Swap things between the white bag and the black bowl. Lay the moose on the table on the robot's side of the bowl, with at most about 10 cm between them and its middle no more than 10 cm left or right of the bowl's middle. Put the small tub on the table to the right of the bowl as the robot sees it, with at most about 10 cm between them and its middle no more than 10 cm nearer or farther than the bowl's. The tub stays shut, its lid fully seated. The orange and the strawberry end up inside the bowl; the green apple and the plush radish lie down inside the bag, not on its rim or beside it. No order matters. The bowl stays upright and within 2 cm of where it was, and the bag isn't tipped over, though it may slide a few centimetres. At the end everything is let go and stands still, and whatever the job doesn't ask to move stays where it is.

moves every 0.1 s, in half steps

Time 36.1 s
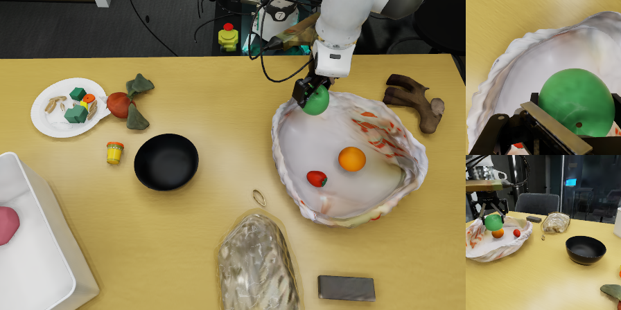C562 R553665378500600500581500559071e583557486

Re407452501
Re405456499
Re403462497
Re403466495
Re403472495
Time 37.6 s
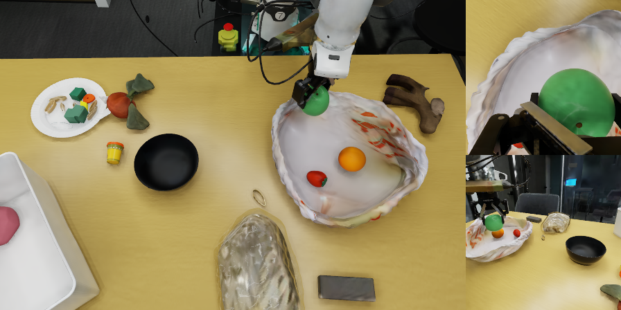C562 R553666378501600500581499559071e551547485

R496494502
R498498502
hold
R500502504
R500502504
R500502504
R500502504
R500502504
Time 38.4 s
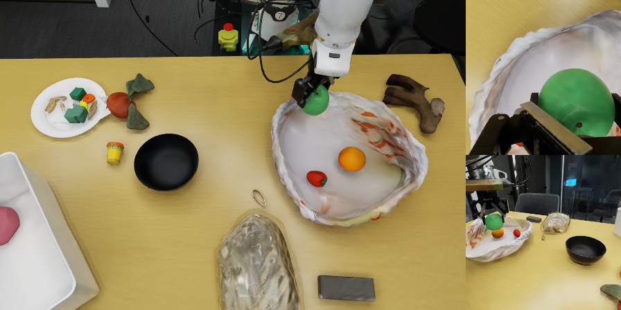C562 R553665378500600500581500558071e551547485

R500502504
hold
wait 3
R510530497
R517558494
R521564491
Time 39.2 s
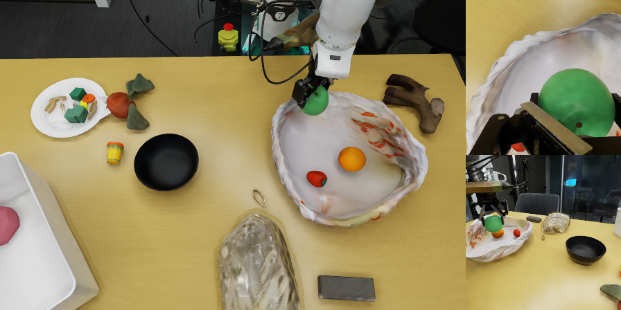C562 R553668379498600501581501559071e550547484

R526582485
R526592481
R520574480
R518574480497500494490
R514568480497500494490
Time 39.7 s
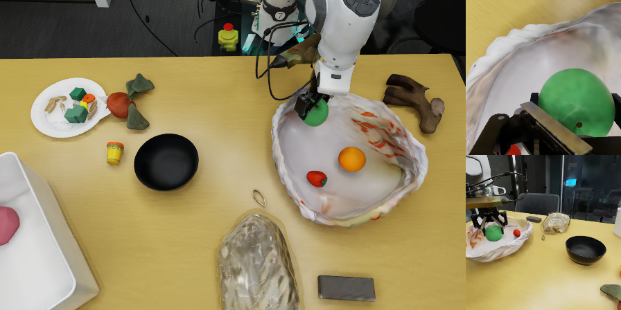C562 R556680378497600501580502560071e543548475

R510558481497502494490
R510554485497502494490
R508548485497502494490
R506544485497502494490
R504536485497502494490
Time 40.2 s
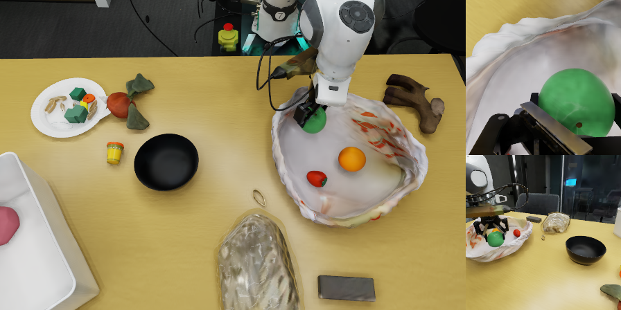C562 R557688378497600502580501560071e538550468

R505532487497502494490
R505528487497502494490
R506526485497502494490
R507526487495502495490
R509524487495502495490
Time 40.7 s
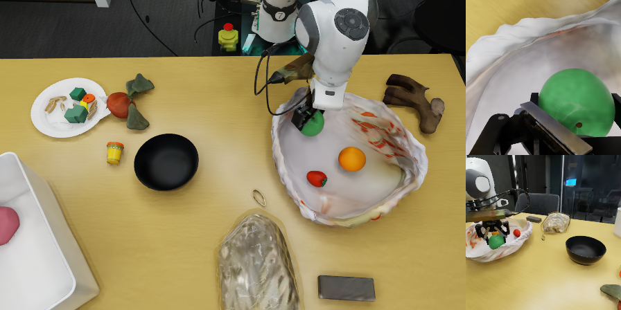C562 R556692378498600502580501560071e535552465

R509524487497502494490
R509520489
R509516489
R511512487
R511508487
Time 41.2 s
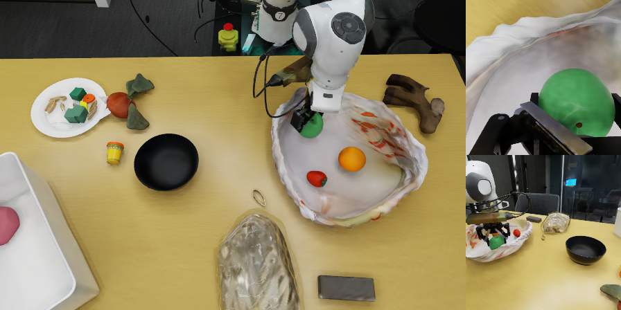C562 R556694378499600501580500559071e534553463

R509508489
R507504491
R503502494
R501500494
hold
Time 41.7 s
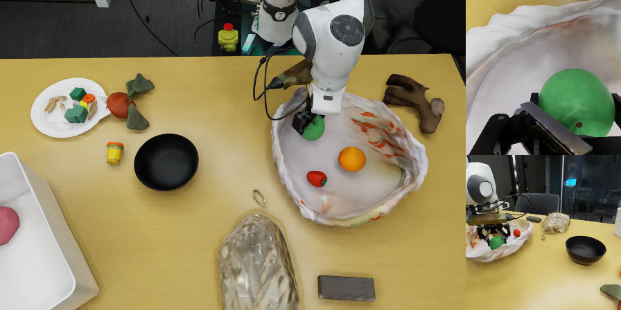C562 R558695376500600501581499559071e533553461

hold
hold
hold
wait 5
R498498502500500502514
R498498502500500502513
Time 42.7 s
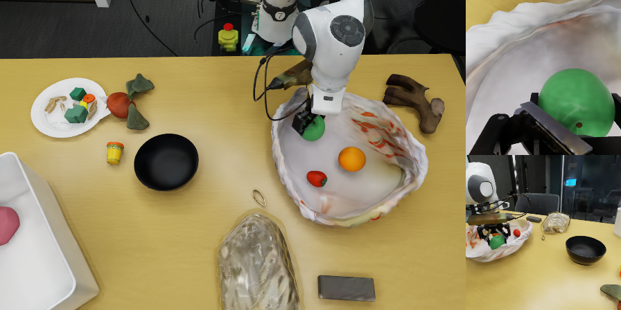C562 R558695376500600500581500559073e532553461

R498498502500500502513
R498498502500500502508
R498498502
R498498502
R496498502
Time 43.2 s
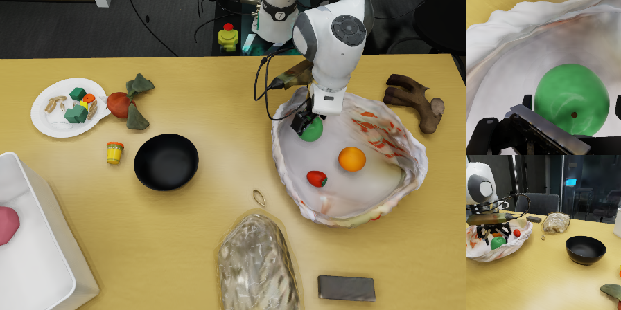C562 R558695376500600500581500559084e533553462

R496498502
R496498502
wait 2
R500456498
R499412494
R502392466500494500500
R501388439498486500500
R501416419498478498484
